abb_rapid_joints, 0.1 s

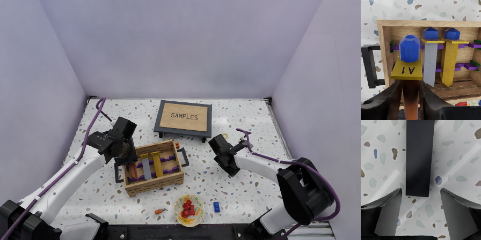R joints 29 90 48 -34 33 74, 284 -219 39, 44 -38 -82, -74 -67 -9, 59. L joints -25 73 63 -56 -10 -38, 248 199 161, 43 -1 -90, 23 -96 12, 22. Camera -110 21 871, 62 -2 -78, -2 -100 2
T_ROB_R: MoveAbsJ [29.5,89.9,47.7,-33.6,33.4,74.1], vmax, fine, tool0;
T_ROB_R: g_MoveTo 59.4;
T_ROB_L: MoveAbsJ [-25.4,73.0,63.0,-56.0,-10.2,-38.1], vmax, fine, tool0;
T_ROB_L: g_MoveTo 22.0;

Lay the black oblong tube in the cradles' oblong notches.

T_ROB_R: MoveAbsJ [26.0,96.7,51.9,-33.9,33.6,74.2], vmax, fine, tool0;
T_ROB_L: MoveAbsJ [-25.6,76.4,59.6,-51.1,-10.8,-38.6], vmax, fine, tool0;
T_ROB_L: g_MoveTo 0.0;
